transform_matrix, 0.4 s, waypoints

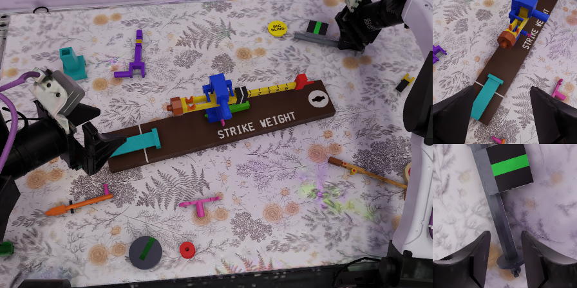R 566 -331 43, 44 46 -77, 77 -63 7, 37. L 267 180 241, 61 -72 -32, -76 -65 1, 62. Camera -47 19 813, 42 -2 -91, -7 -100 -1
right matrix: 0.460 0.770 0.442 0.566 0.623 -0.635 0.457 -0.331 0.632 0.065 -0.772 0.043; gripper: 0.037
left matrix: 0.214 -0.762 0.611 0.267 -0.238 -0.647 -0.724 0.180 0.947 0.010 -0.320 0.241; gripper: 0.062

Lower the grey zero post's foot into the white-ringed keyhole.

right matrix: 0.448 0.789 0.421 0.564 0.617 -0.614 0.493 -0.321 0.647 0.038 -0.761 0.045; gripper: 0.038
left matrix: 0.197 -0.764 0.615 0.267 -0.225 -0.645 -0.730 0.179 0.954 0.005 -0.299 0.257; gripper: 0.063
